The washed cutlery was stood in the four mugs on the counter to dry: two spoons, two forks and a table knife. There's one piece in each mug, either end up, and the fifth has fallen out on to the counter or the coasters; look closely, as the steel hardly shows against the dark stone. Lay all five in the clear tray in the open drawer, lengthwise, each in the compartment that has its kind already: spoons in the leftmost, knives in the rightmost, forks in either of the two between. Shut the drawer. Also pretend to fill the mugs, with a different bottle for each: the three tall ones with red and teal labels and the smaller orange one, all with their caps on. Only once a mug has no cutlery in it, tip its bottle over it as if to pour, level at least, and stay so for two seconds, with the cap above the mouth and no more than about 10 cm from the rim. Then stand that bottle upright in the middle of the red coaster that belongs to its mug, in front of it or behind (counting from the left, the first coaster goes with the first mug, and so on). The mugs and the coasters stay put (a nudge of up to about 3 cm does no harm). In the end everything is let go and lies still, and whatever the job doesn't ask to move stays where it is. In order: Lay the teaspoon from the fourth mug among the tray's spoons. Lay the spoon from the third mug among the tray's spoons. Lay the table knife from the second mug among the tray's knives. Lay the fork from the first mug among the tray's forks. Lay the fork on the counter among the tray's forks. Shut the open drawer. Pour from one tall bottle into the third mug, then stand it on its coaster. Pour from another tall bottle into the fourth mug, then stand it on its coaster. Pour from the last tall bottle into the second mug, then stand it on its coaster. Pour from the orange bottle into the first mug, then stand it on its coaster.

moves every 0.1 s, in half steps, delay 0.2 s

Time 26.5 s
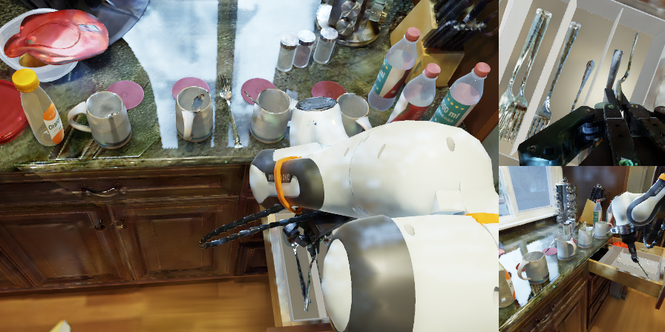C557 R554729344516592465411498454005e549586279

R483562557
R486552549
R486554544506500499495
R488552541506500499496
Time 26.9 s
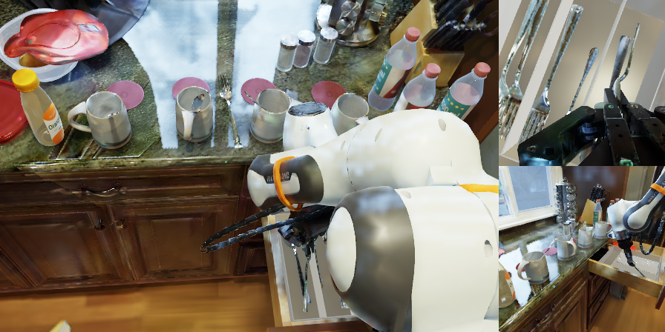C557 R553736348516592465411498454005e552590287

R488550539506502499496
R488548536506502499496
R489546534506502499496
R489546534508500498496
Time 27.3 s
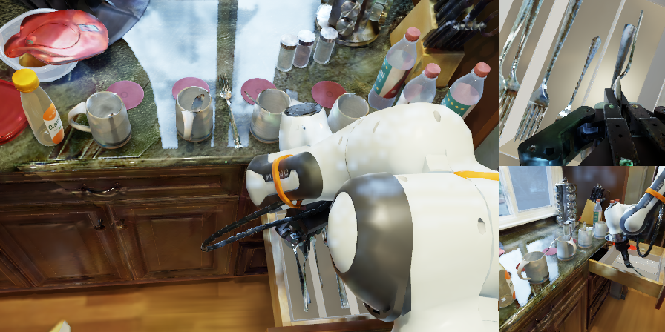C557 R552740350516592465411498454005e553592291

R490546531508500498496
R490544531508500498496
R493536528506502499496
R494532525506502499496
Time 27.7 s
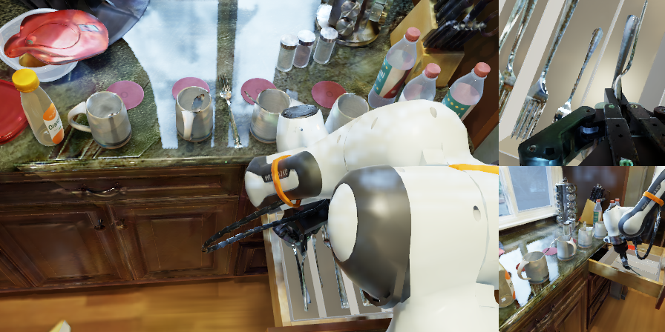C557 R551743351516592465411498454005e553594294

R494528525506502499497
R493524523506502499497
R495524522508502498497
R495524522508502498497
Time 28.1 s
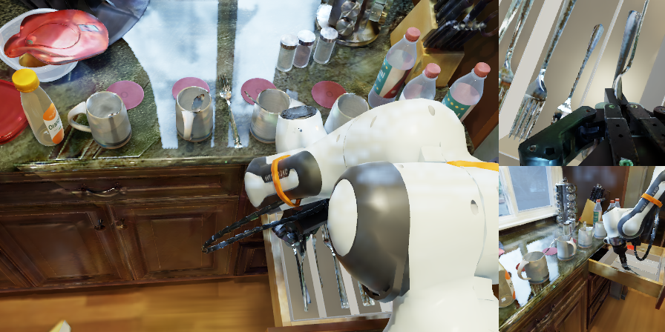C557 R551744352516592465411498454004e554595296

R494522520506500499497
R496516515
R498508510
R501500506
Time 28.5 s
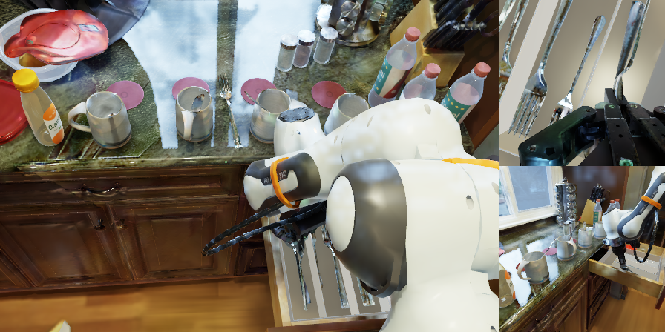C557 R550747354516593467411499455004e554596297

R502496504
R503494501
R503494496
R502494495
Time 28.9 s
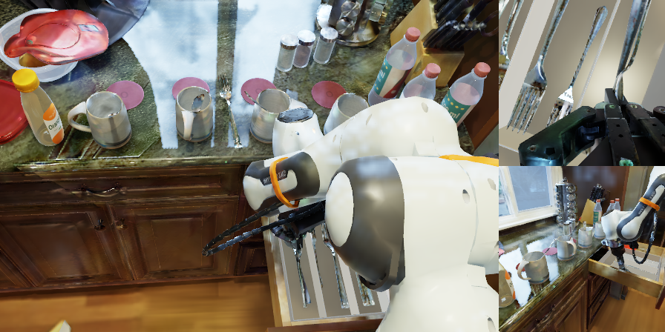C557 R550748355516593468411500455004e554597299

R502494495
R502494495
R502494495
R502494495
R502494495
R502494495
R502494495
R502494495
R502494495
R502496495
R502496495
R502496495
R501498497
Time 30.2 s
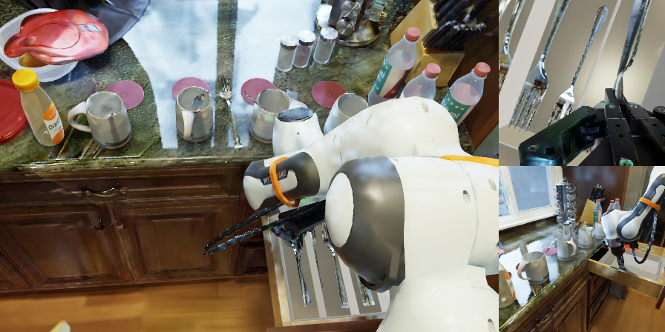C557 R550748355516593468411500455004e554597299

hold
hold
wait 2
R500502500500500500515
R500502500500500500515
